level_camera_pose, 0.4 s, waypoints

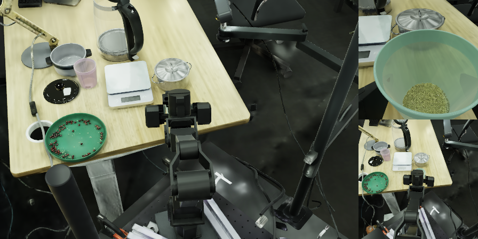R -10 921 862, -7 45 89, 100 0 7, 66. Camera 1010, 0 75 66, 100 0 0
R497730466493545589600500507066

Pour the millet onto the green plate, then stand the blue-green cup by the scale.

R469726460465545582593503537061
